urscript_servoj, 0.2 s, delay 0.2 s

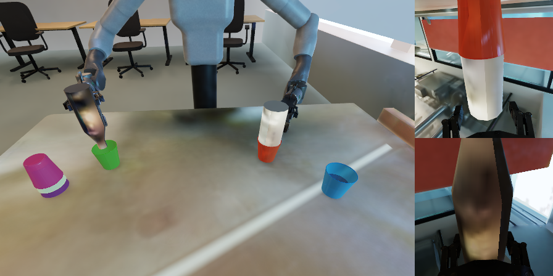R joints -19 49 -5 -87 -126 32 -26, 470 -356 247, 91 40 12, -40 92 0, 65. L joints 4 56 45 -78 124 52 19, 414 247 154, 81 -58 9, 58 81 0, 72. Camera 1013 -12 514, -80 1 -60, 4 100 -3
servoj([-0.3232, 0.8587, -0.0818, -1.5111, -2.2036, 0.5544, -0.4588]) # right
rq_move(25) # right
servoj([0.0668, 0.9805, 0.7846, -1.3571, 2.1638, 0.9151, 0.3229]) # left
rq_move(3) # left

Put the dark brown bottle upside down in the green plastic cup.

servoj([-0.2389, 0.7748, -0.1610, -1.3544, -2.2374, 0.6224, -0.5241]) # right
rq_move(169) # right
rq_move(0) # left
